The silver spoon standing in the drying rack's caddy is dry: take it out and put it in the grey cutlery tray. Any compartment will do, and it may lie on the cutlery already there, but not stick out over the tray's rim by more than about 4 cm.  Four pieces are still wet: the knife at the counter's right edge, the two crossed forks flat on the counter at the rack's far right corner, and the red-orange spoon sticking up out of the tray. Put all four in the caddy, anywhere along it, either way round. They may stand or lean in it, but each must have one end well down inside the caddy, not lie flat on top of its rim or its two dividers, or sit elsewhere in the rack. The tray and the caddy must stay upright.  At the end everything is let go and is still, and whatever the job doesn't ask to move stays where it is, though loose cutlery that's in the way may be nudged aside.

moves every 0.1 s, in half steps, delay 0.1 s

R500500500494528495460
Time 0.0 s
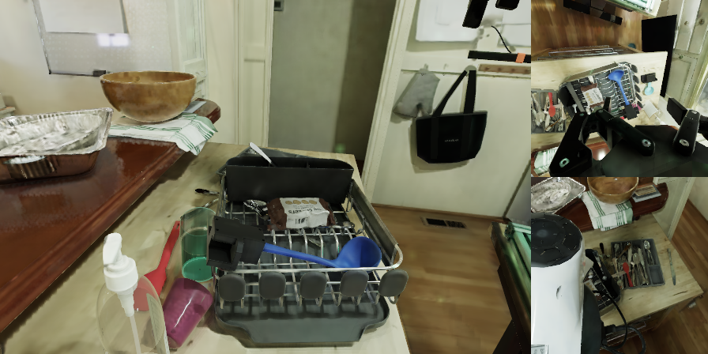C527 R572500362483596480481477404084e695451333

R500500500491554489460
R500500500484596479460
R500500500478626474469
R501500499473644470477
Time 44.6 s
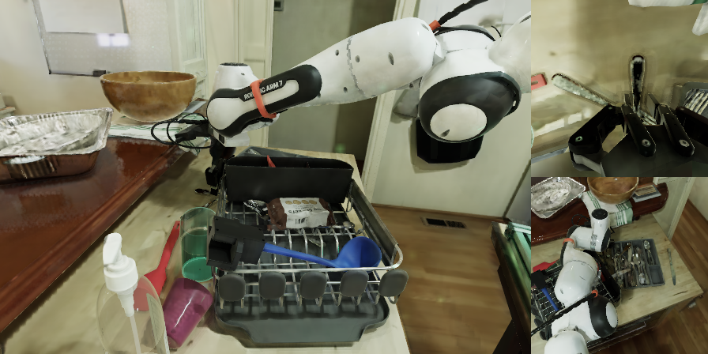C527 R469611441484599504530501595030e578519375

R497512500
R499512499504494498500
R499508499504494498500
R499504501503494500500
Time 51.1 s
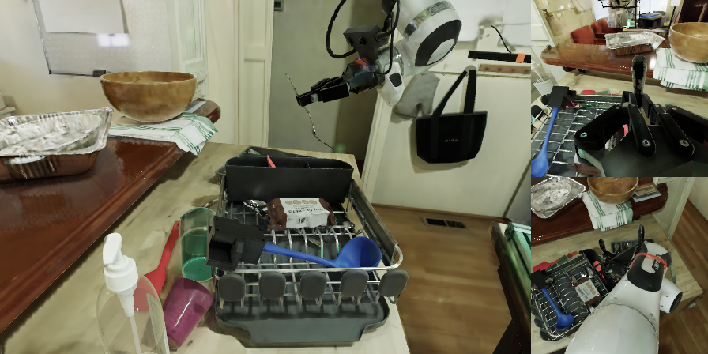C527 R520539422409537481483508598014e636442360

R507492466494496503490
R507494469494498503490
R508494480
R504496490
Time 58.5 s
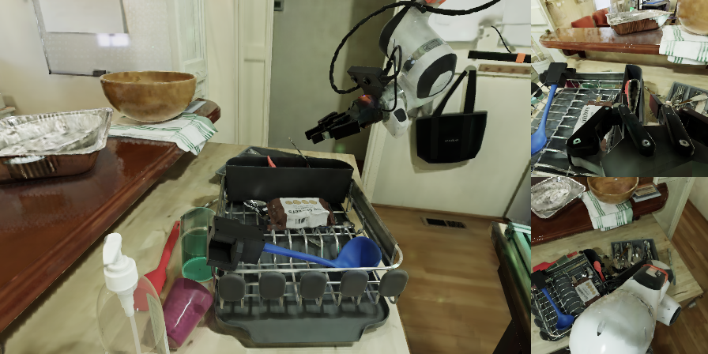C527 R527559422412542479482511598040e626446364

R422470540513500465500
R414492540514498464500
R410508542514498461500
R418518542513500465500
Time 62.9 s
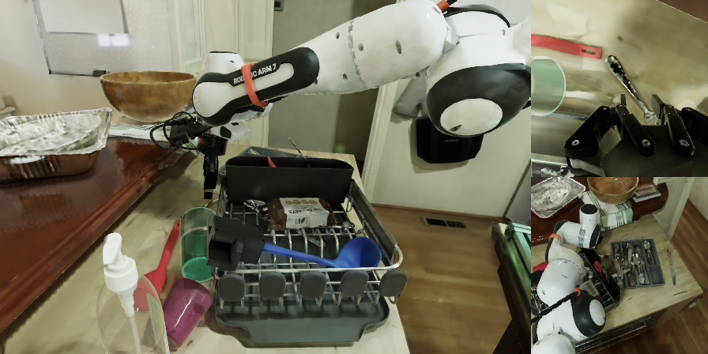C527 R465604425486599497480500598042e576513368

R496492496
R497494497
hold
hold
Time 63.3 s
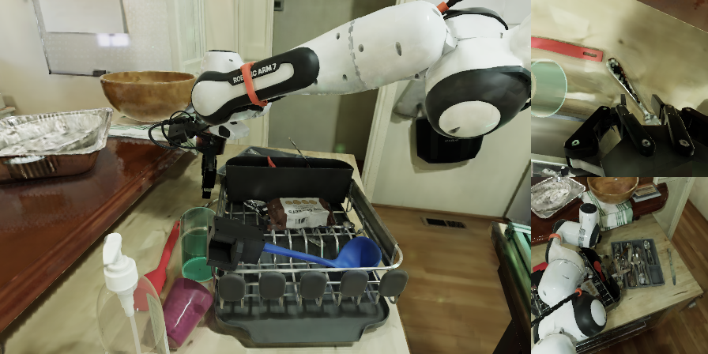C527 R464603425485599497479500598042e576514368

R504502501
R504502501
R504502501
R503502500
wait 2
R503516500500498500500
R501526501
R500530500
R497532500
R493526502500496503500
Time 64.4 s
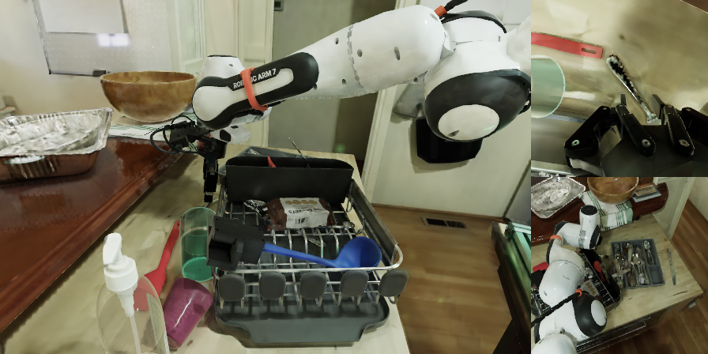C527 R465607425487599497479501598042e576515368

R487522502
R485516505502496504500
R482516505502496504500
R482516505502496504500
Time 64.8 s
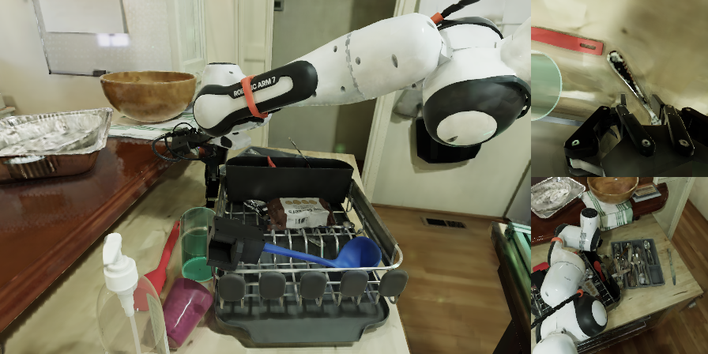C527 R466610424488599496479501598042e576517369

R483514504
R487514502
R487508502
R487502502
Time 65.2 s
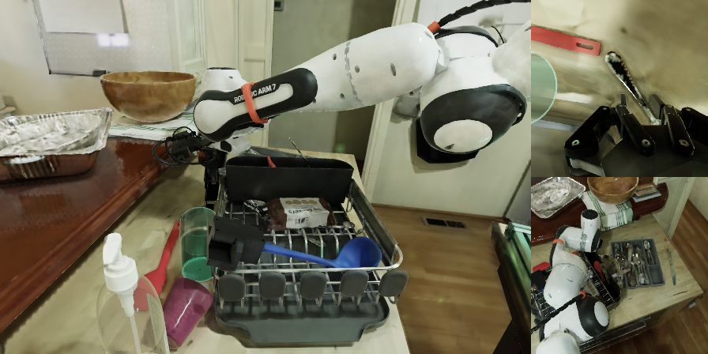C527 R466613425488599496478501598042e576520370

R487498502
R489498500
R489498500500500503460
R489498500500500503460
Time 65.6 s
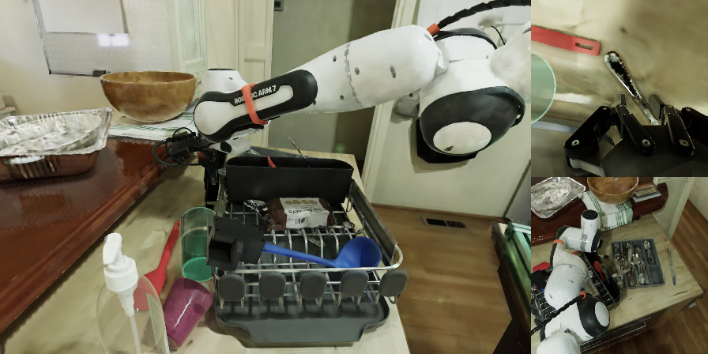C527 R465613425488599496478501597041e576521370

R492498500500500503460
R494500500500500503469
R499502501501500501477
R500506500500500500485
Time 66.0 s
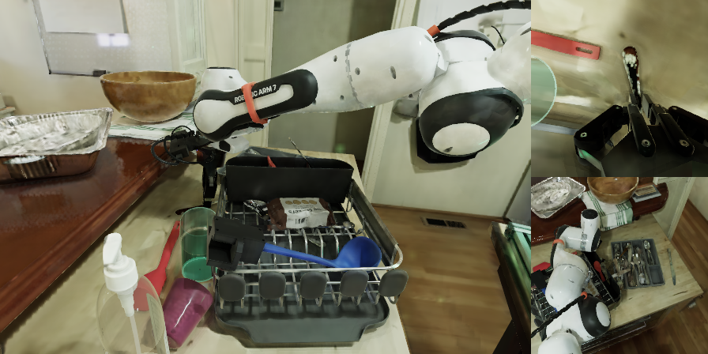C527 R464612425486599496478501597010e576521371

R500506500500500500490
R500506500500500500490
R500506500500500500490
R500506500
R500504500
R501504499
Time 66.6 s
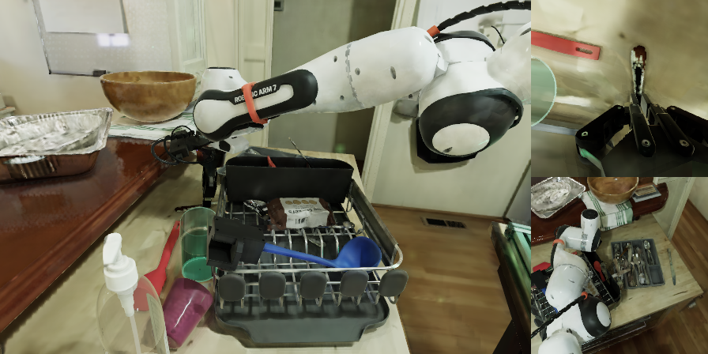C527 R464612425486599496478501597010e576521371

R501504499
R501504499
R501504499
R501504499
R501504499
R501504499
R501504499
R501504499
R501504499
R501482501
R500458506
R502432510
R501406514
R517394532
R533394547
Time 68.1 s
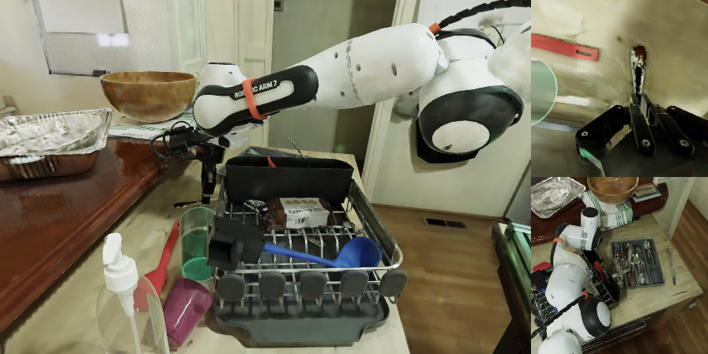C527 R463608426485599497478500597010e577520372

R552408562498498496490
R568424568498496493490
R561442548497496494490
R562422533497492500490
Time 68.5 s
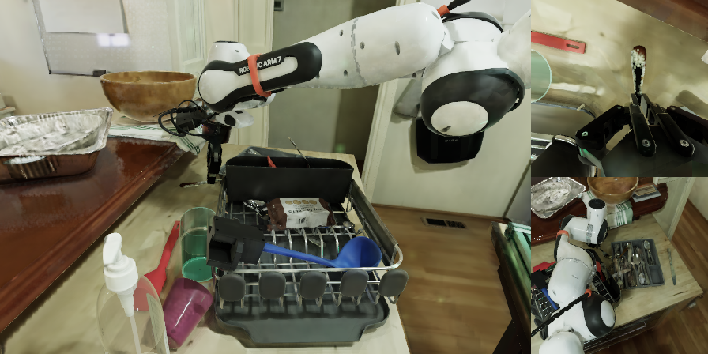C527 R467599436485599498479498598010e578514374

R560396517496488504490
R555362502495484512490
R553338486492482517490
R546368477491486516490
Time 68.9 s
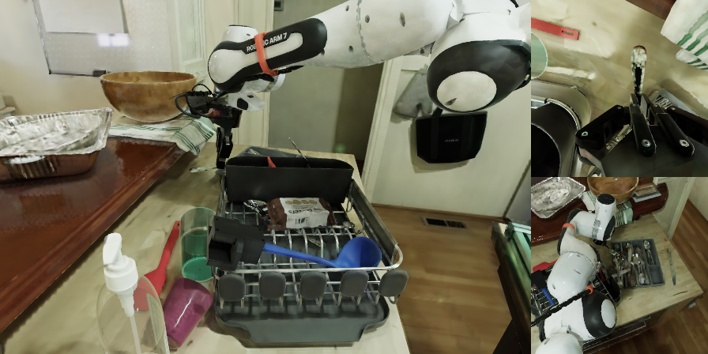C527 R472588442483599498474497597010e579504374

R539376463483488525490
R532384456476490532490
R524396454469492540490
R516402450465494544490
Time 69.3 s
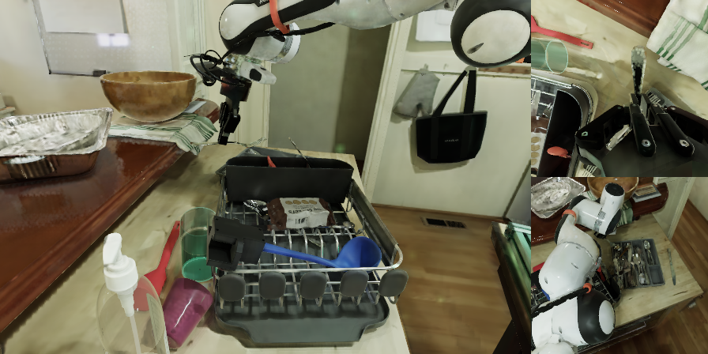C527 R473572441472596492470499595010e583489371

R511408450461496546490
R508412450461496546490
R505412453462496547490
R504412452462496547490
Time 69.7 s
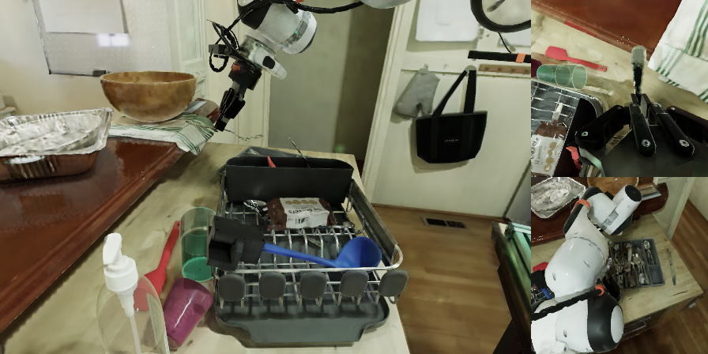C527 R471560437451583474468510594010e589480374

R504410449461496548490
R505410447460494547490
R510414439462494547490
R517418431462494547490
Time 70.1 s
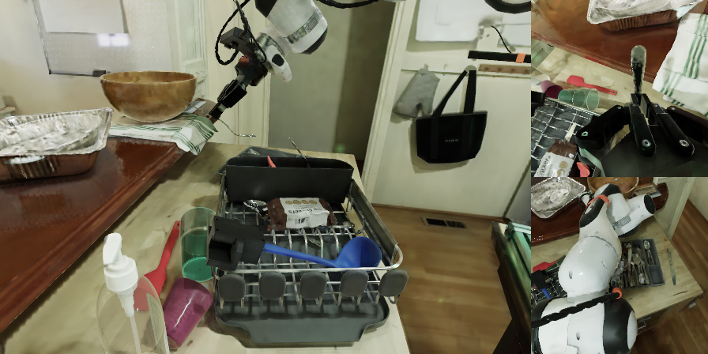C527 R468551434435565460464520591010e593476378

R527432424469494542490
R535446424475494536490
R538456426480496531490e551436489
R537460433484496526490
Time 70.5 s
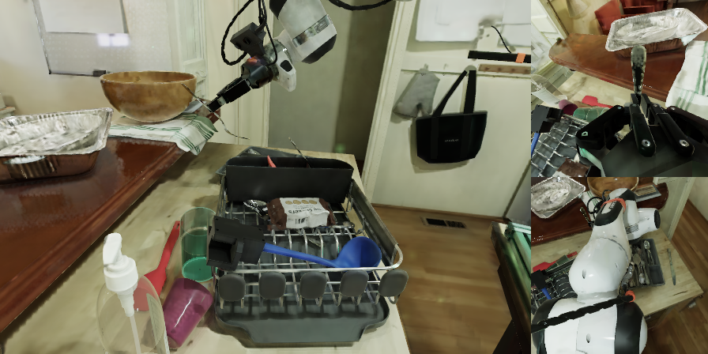C527 R468547428427549452459525588010e596474380

R536462443488498522490
R536464452492498517490
R535466456492498514490
R533466455492498514490
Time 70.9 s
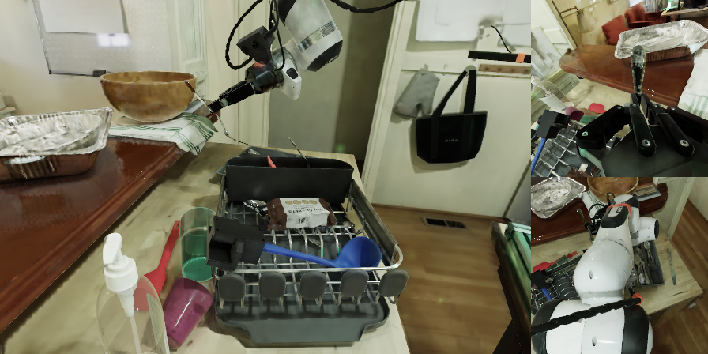C527 R470546423424540449457527586010e599471380

R532468456492498514490
R534470458492500514490
R531472463493500513490
R531472469496500510490
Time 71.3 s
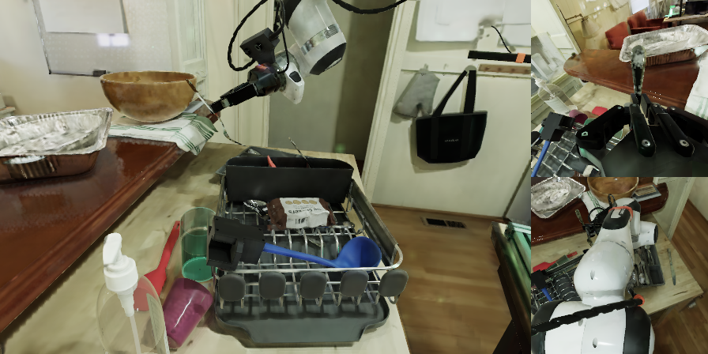C527 R471545420422535448455527585010e600469380

R527470473498500509490
R524470476499498507490
R524470476499498507490
R523472478499500507490
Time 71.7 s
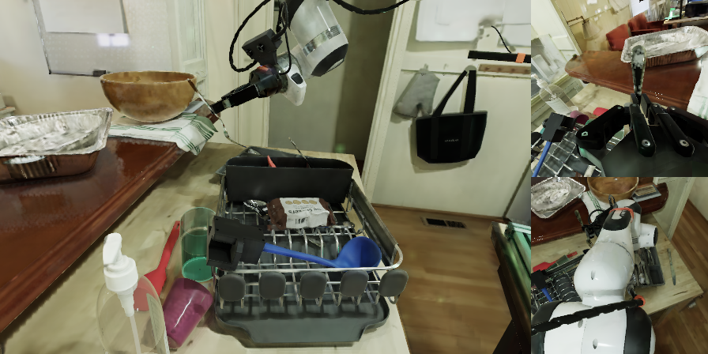C527 R472545419422534448455527585010e601468379

R523478481
R522488485
R518502487
R511510491
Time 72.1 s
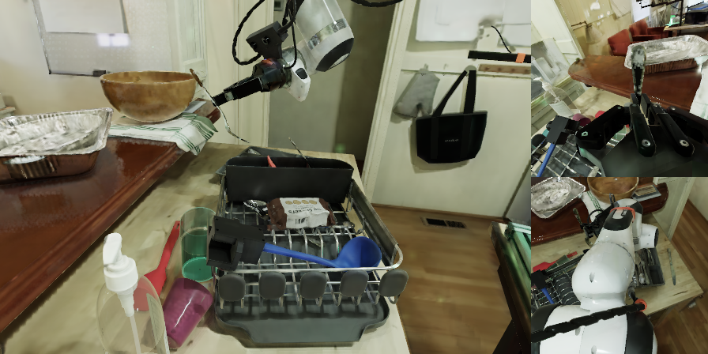C527 R473540417421531448454525585010e603465378

R504514496
R499512499
R496506502
R492502503
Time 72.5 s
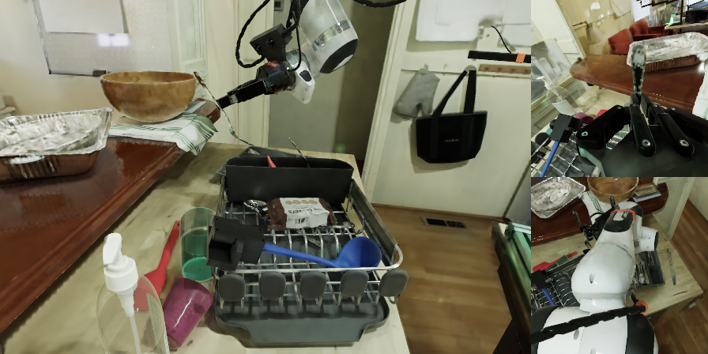C527 R475542416421531447454527585010e604464377

R493500505
R493500505
R493500505
R493500505
R493500505
R495502506
R495504506
R496506504
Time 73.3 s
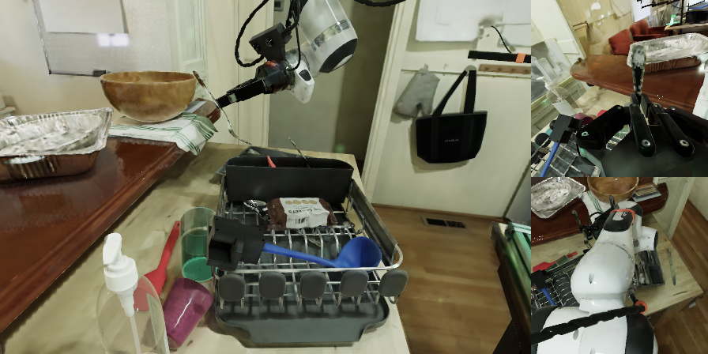C527 R475541416421531447454526585010e604464377

R497506506
R497506506
R497506503
R499504501
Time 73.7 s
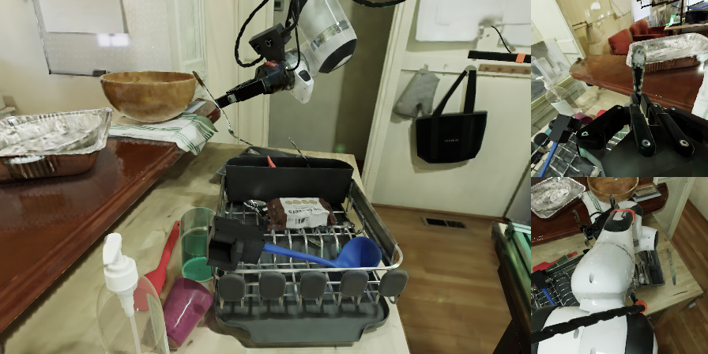C527 R475541416421531448454526585010e604464378

hold
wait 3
R507524501
R516550501
R524576500497500497490
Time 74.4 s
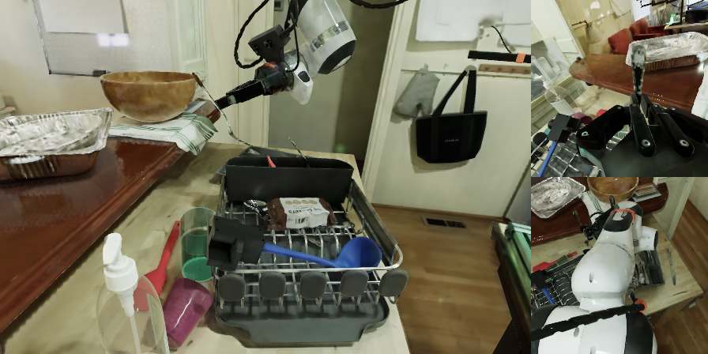C527 R475543416421532448454526585010e603465378

R528588499
R527570497
R527558497
R525542496
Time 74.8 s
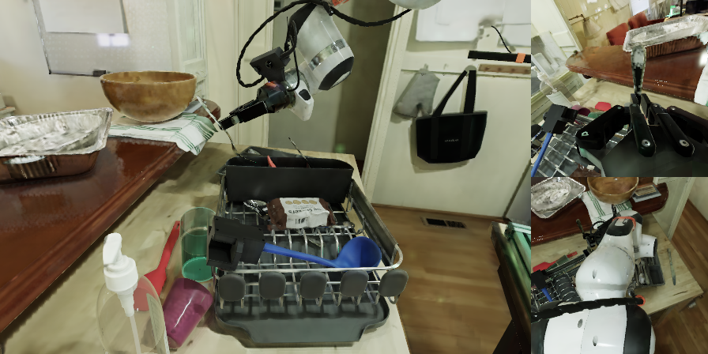C527 R477555417422534448456529585010e600469380

R525534496500500506490
R524530495499500507490
R524524495499500507490
R521520495500498506490
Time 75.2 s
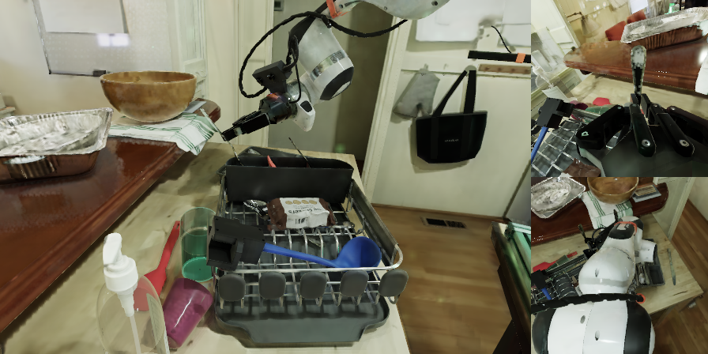C527 R478561417421534448456529585010e599471381

R520514494500498506490
R520512494500498506490
R520512494499498507490
R520514494499498507490
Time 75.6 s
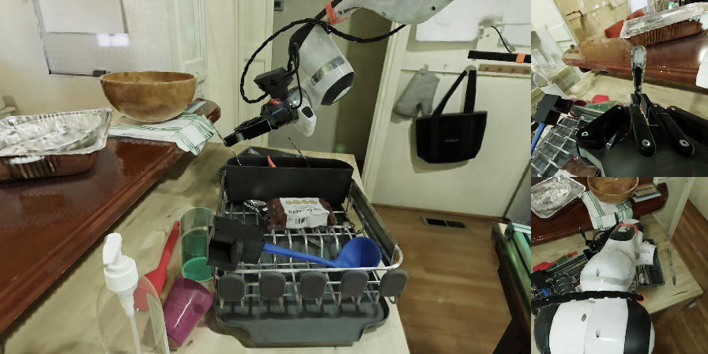C527 R479564417421534448457529585010e599472381

R520512494499498507490
R518506492499498507490
R518498492499498507490
R515494492499498507515
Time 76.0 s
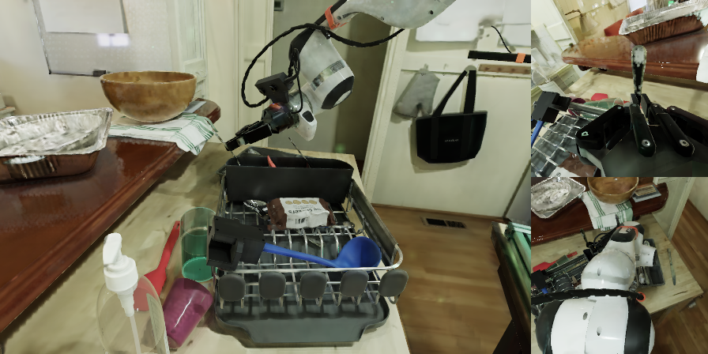C527 R480567418421534449457530585010e598473382

R515492492499498507515
R515492492499498507515
R515492492500498506514
R512492492499498504506
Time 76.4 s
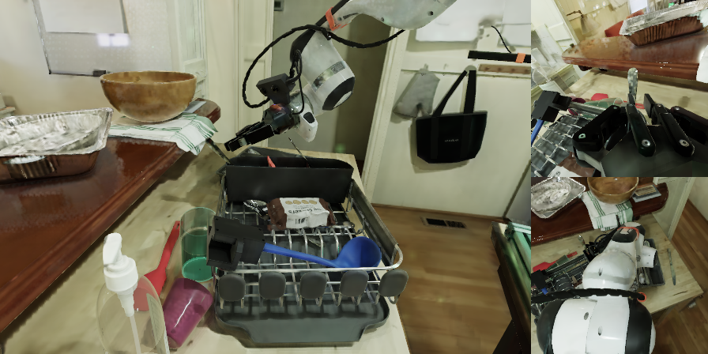C527 R480567418421533448456529585022e598473382

R508492491
R504492493
R503492494
R500494497
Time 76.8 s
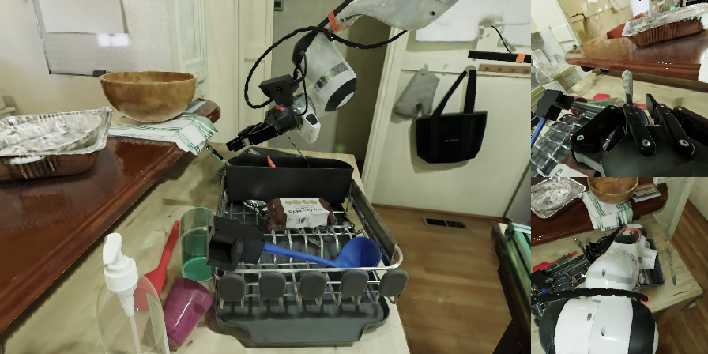C527 R482566417421531447455529585025e599473383

hold
hold
R500506500
R499506501
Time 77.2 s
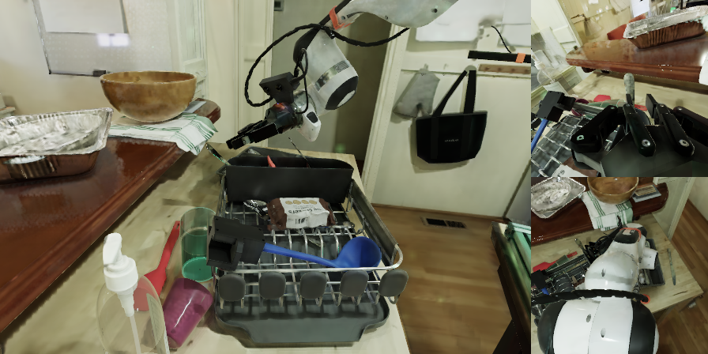C527 R482565416421531447455529585025e600472383

R499506501
R499504501
R499504501
R499504501
R499504501
R499504501
R499504501
R499504501
R499504501
R499504501
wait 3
R518480513
R537456528
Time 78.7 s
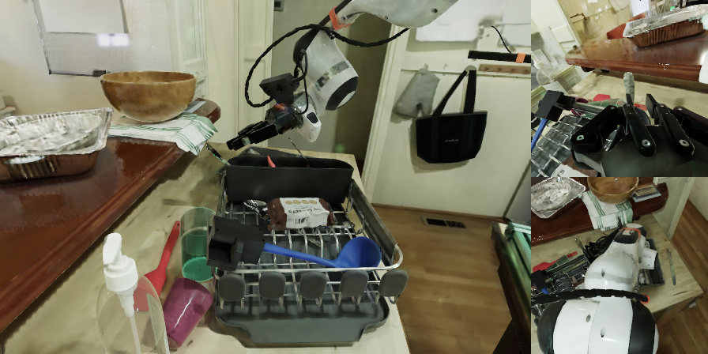C527 R482566417421531448455529585025e600471382

R553452552501502493505
R562448565499502486505
R564454567499504483500
R561470570498506479500
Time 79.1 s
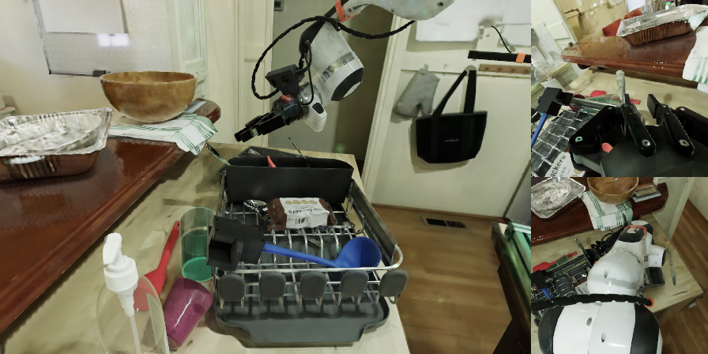C527 R487562425421536450459528587030e602469383

R554488571498506479500
R550502576499508475500
R532502557498504482500
R528506561499506480500
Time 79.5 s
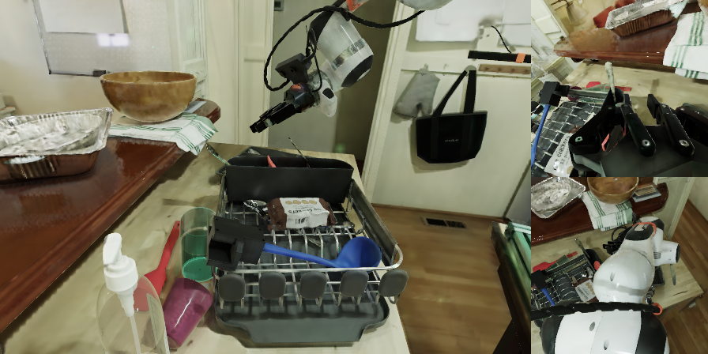C527 R496561436424545454466532588030e605467383

R526510570501508479500
R529516584502510474500
R521514568501508482500
R523518573502508480500
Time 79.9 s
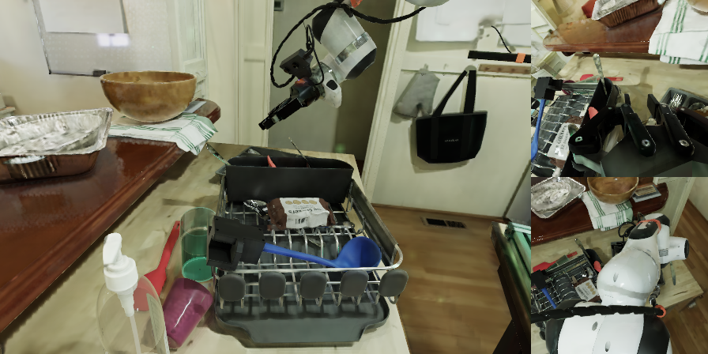C527 R501562447427555459474534590030e605468385

R525522580502510477500
R529526589502512474500
R520518573501508482500
R520520576502510480500
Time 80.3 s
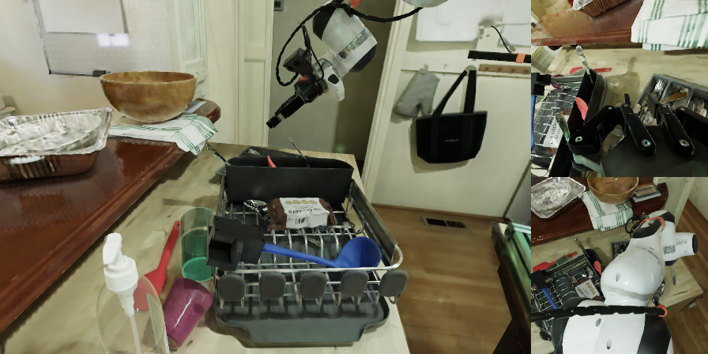C527 R506564457431563464483534592030e605470387

R525522580503510479500
R531524591503512476500
R520518573502510483500
R522520577503510481500
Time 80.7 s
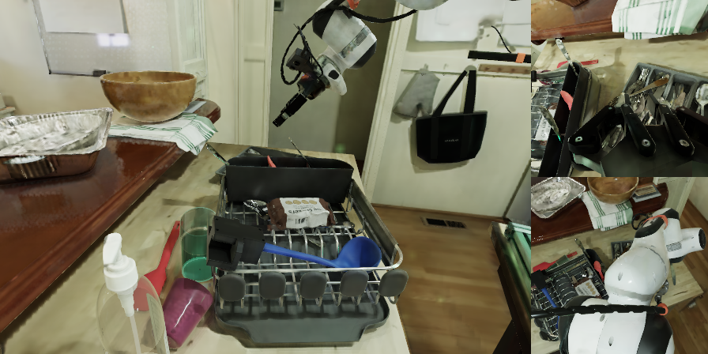C527 R510566466435569469491534594030e604473389

R525524582505512480500
R531526594505514477500
R522520574502512483500
R524522577503512481500
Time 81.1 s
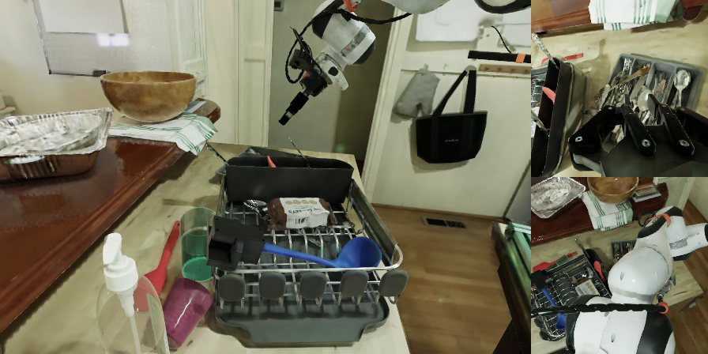C527 R515568476440576475500531595030e603476391

R526524581505514480500
R531526594506516479500
R522520574505512483500
R523522578505512483500
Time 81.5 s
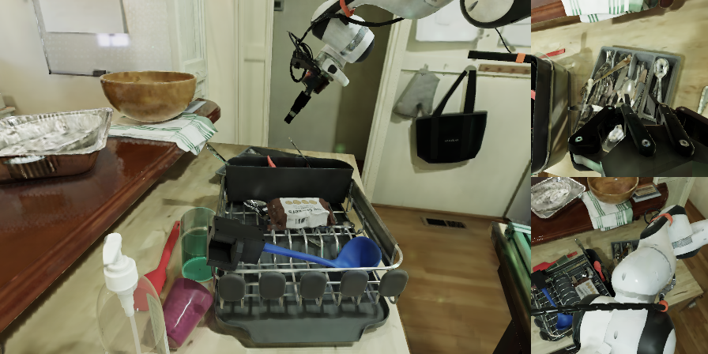C527 R519570486445582481510528595030e602481394

R528524582506514481500
R532526595506516479500
R524524577504512484500
R526532578505514483500
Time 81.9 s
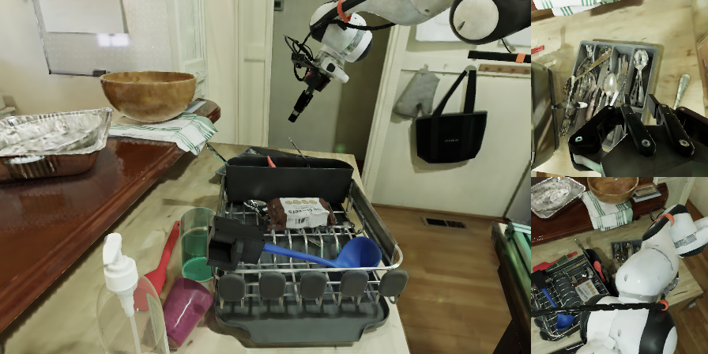C527 R524572497452587488519524595030e601486397

R527540580506516481500
R533546588509518478500
R530560585510520477500
R527576580512522478500
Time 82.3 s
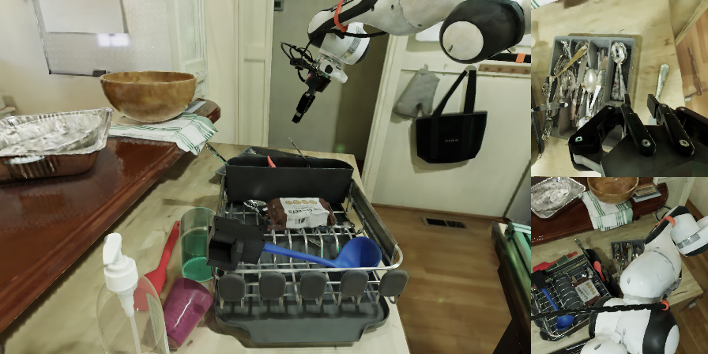C527 R529576507459591495529518594030e601493401

R521584571512522478500
R515590555512518481500
R509586541511516485500
R505576529508512488500
